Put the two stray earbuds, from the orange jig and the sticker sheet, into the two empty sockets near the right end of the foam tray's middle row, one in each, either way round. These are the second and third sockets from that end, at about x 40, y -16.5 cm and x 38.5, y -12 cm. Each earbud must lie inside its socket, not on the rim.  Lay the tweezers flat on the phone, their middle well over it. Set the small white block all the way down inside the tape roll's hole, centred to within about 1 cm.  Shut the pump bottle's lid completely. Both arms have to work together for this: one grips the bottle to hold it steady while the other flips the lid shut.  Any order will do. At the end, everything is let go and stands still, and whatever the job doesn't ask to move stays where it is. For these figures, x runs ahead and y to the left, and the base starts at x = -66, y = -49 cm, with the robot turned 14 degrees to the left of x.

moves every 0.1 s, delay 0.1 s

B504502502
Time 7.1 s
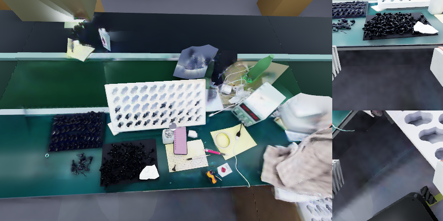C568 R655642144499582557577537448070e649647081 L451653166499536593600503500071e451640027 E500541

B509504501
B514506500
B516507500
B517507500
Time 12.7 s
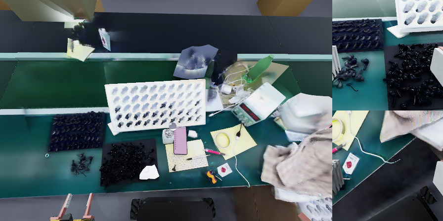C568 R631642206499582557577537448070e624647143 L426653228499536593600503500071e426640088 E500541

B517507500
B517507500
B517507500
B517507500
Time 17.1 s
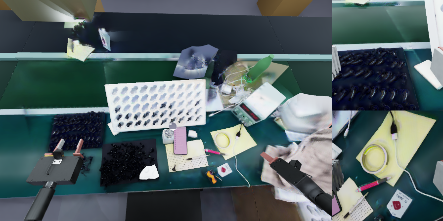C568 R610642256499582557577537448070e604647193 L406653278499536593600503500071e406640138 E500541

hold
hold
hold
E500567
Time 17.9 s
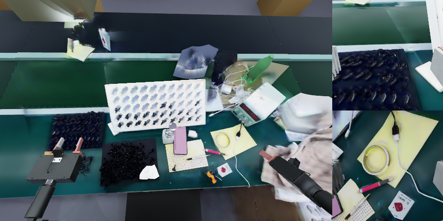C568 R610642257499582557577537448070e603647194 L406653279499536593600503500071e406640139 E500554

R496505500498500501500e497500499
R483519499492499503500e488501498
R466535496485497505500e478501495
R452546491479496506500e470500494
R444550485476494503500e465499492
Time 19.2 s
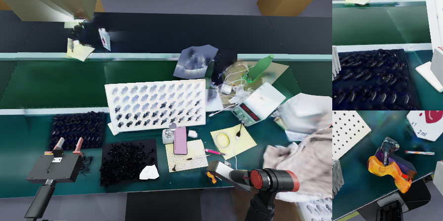C568 R568677242499600500587501450070e577645187 L406653279499536593600503500071e406640139 E500554

hold
hold
R499506500500500500460
R499512500500500500460
R500509500499500500460
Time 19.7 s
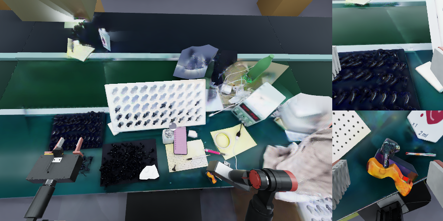C568 R568679242500600500587500450054e577645186 L406653279499536593600503500071e406640139 E500554

R500509500499500500470
R499512500500500500482
R499508500500500500493
R500507500
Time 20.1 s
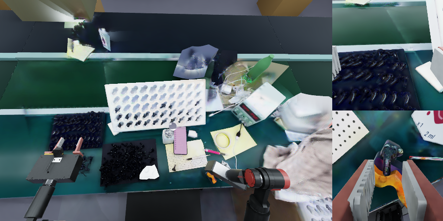C568 R568683242500600500587500450020e578646184 L406653279499536593600503500071e406640139 E500554

R500510500
R500508499
R500505500
R500502500500500500482
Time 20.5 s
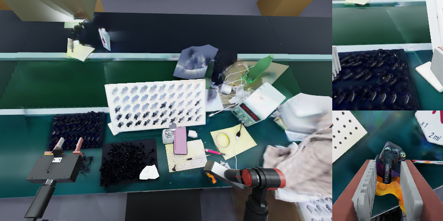C568 R568686242500600500587500450018e578646182 L406653279499536593600503500071e406640139 E500554

R500500500500500500482
R500500500500500500492
R500501500500500500495
R500500500500500500495
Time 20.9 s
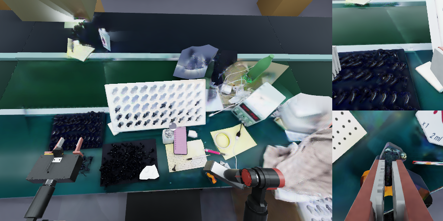C568 R568687242500600500587500450005e578646182 L406653279499536593600503500071e406640139 E500554

R500500500500500500495
R500495500
R500489500
R500487501
R500487503
R500487503
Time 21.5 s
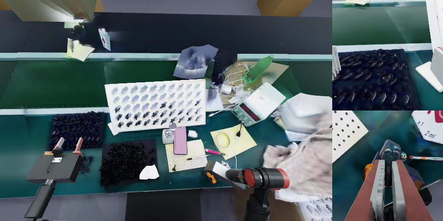C568 R568683242500600499587500450005e578646185 L406653279499536593600503500071e406640139 E500554

R499486503
R499491502
R499494506
R499493510
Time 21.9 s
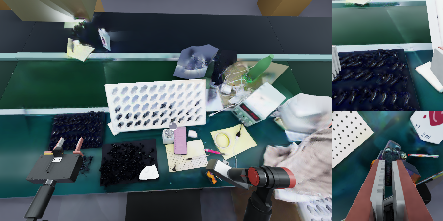C568 R567678244500600500587500450005e577645189 L406653279499536593600503500071e406640139 E500554

R499492512
R499492511
R499492511
R498492512
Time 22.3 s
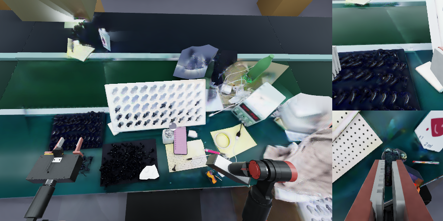C568 R567675248500600500587500450005e576643195 L406653279499536593600503500071e406640139 E500554

R498492512
R499495507
hold
hold
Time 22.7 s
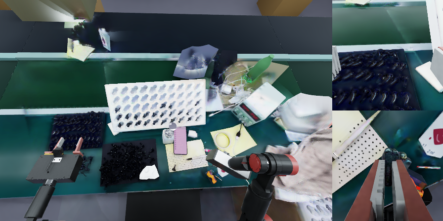C568 R566672252500600500587500450005e576642200 L406653279499536593600503500071e406640139 E500554

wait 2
R498500506502500500495e501500501
R493500522506500499495e501499507
R485498541511501498495e501496515
R476495556515501499495e502493521
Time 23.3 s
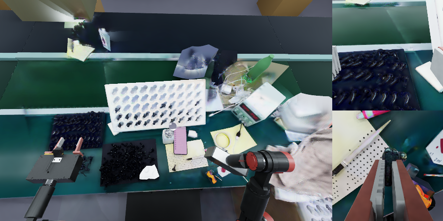C568 R564672259501600506586502449005e576641202 L406653279499536593600503500071e406640139 E500554

R468492567517501500495e502491526
R462489572519502502495e502489529
R458487571520503504495e503487529
R457486567519504505495e503486529
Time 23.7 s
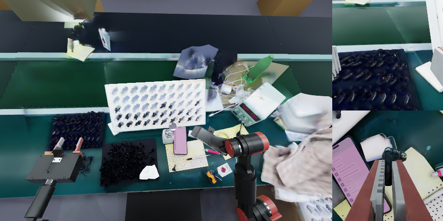C568 R549668288500595533584518449005e577637213 L406653279499536593600503500071e406640139 E500554

R459485561517503506495e503484528
R465486553515503507495e503485525
R472488543512503506495e503486521
R480490531508502505495e502489516
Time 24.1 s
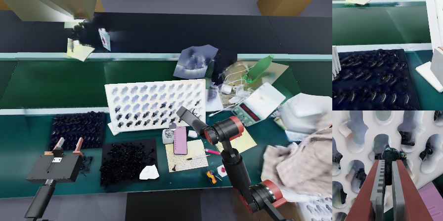C568 R533662313494583555578538451005e578631223 L406653279499536593600503500071e406640139 E500554

R489494518505501503495e501493509
R497498507e501498503
hold
hold
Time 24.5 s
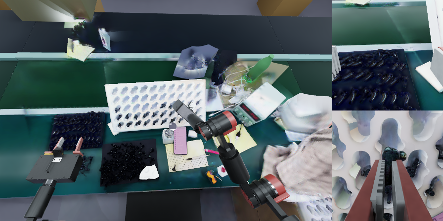C568 R529660320492579560576544452005e578628227 L406653279499536593600503500071e406640139 E500554

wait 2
R499504504
R499509508499501499495
R499507507
R498506507
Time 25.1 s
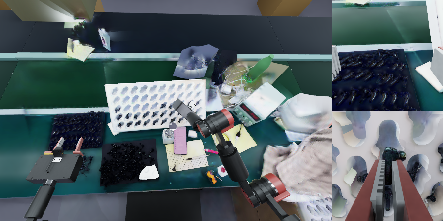C568 R529663322493580559576543451005e578627228 L406653279499536593600503500071e406640139 E500554

R498508509
R499506506
R499506505
R499509507
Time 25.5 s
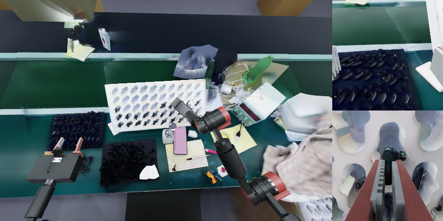C568 R529666325494580560576542451005e577626230 L406653279499536593600503500071e406640139 E500554

R500507505
R499503503
R499501501500500499515
R500500500500500499515
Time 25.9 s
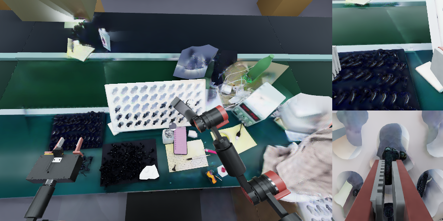C568 R528668327494580560576542451008e577625230 L406653279499536593600503500071e406640139 E500554

R500500500500500500509
hold
hold
hold
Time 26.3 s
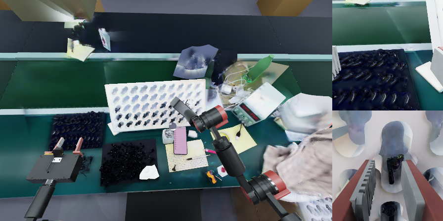C568 R528668327494580560576542451019e577625230 L406653279499536593600503500071e406640139 E500554

R501495497
R501491493
R500493494e496503494
R500492498500500500532e494500497
R500488499500501500532
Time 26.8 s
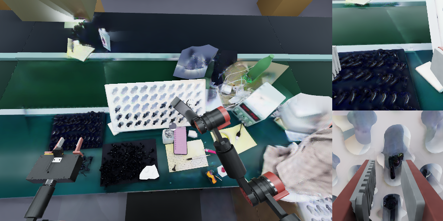C568 R528665325494580560576543451024e576626229 L406653279499536593600503500071e406640139 E500554

R500486500500500500522
R500486500500500500510
R500491500
R499491500
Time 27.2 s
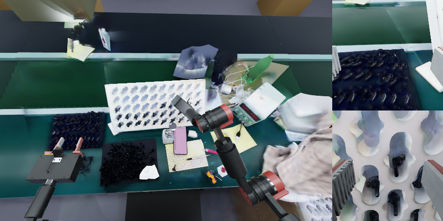C568 R528659325494580560576542451051e575624230 L406653279499536593600503500071e406640139 E500554

R499488500
R500487500
R500486500
R500491500
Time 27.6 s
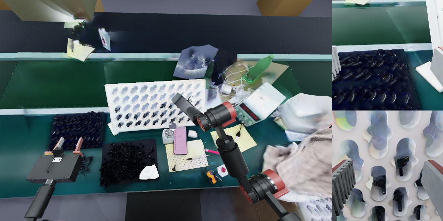C568 R528654325495580560576542450051e575623231 L406653279499536593600503500071e406640139 E500554

R500497500e495500497
Re496501496
hold
hold
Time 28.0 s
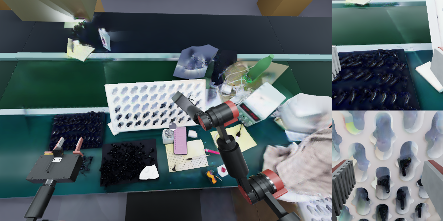C568 R528652325494580560576542450051e573622231 L406653279499536593600503500071e406640139 E500554

hold
R502502499499502501500e500500499
R508508496495507504500e499500499
R515516491491515507500e497501498
R520522486488521509500e496501496
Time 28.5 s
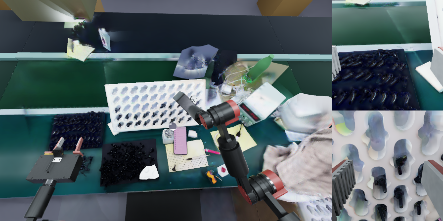C568 R530655324495583556569543442051e573622231 L406653279499536593600503500071e406640139 E500554

R522527479485525511500e495501496
R523530473483529511500e495501495
R521532468482531510500e495500496
R518531464481531509500e495500496
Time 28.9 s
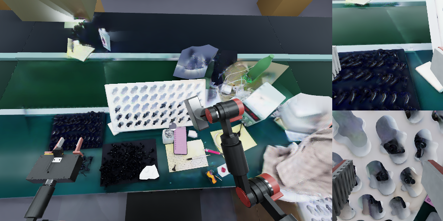C568 R540667313500593536531534411051e571622229 L406653279499536593600503500071e406640139 E500554

R515527462481529507500e494499496
R511523463483526505500e495500496
R508519467485522503500e496500497
R505513474488516502500e497500498
